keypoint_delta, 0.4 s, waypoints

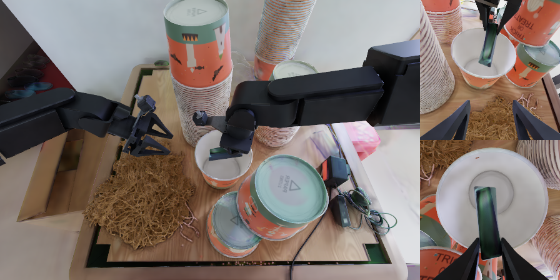R 59 428 237, -5 100 1, 28 0 96, 27. L -113 416 245, 82 57 -11, -1 -19 -98, 52. Base. Camera 609, 0 85 52, 100 0 0

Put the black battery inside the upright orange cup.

R499548504502500511496500491 L500500500500500495500502504
